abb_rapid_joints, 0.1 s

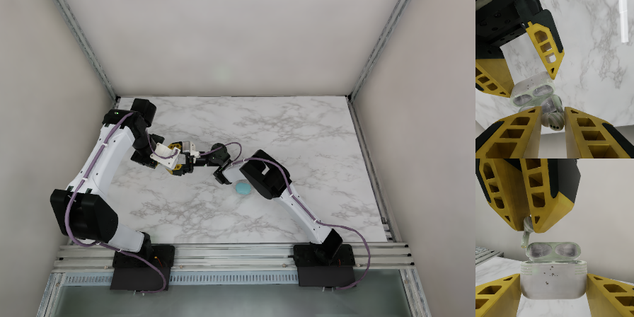R joints 50 151 93 78 -47 4, 310 240 147, -13 96 24, 98 8 18, 59. L joints -8 86 82 -79 1 102, 278 259 194, 12 -5 -99, -92 36 -13, 21. Camera -167 -6 951, 51 -1 -86, -1 -100 1
T_ROB_R: MoveAbsJ [49.8,150.9,93.4,77.6,-47.1,3.6], vmax, fine, tool0;
T_ROB_R: g_MoveTo 58.8;
T_ROB_L: MoveAbsJ [-7.7,85.8,81.9,-78.5,1.1,102.4], vmax, fine, tool0;
T_ROB_L: g_MoveTo 20.8;

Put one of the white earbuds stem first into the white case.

T_ROB_R: MoveAbsJ [49.8,151.2,93.1,77.6,-47.0,3.5], vmax, fine, tool0;
T_ROB_R: g_MoveTo 54.1;
T_ROB_L: MoveAbsJ [-7.5,86.4,81.5,-75.9,1.6,103.6], vmax, fine, tool0;
T_ROB_L: g_MoveTo 16.0;
